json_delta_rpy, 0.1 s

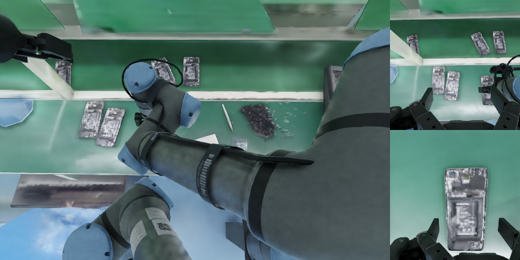R 378 131 45, 0 0 -100, 1 -100 0, 87. L 375 303 418, 47 2 -88, 1 -100 -2, 88. Camera 76 -4 749, 39 1 -92, 1 -100 -1

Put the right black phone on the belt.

{"right": {"position": {"x": 0.1, "y": -0.4, "z": -2.8}, "grip": 1.00}}
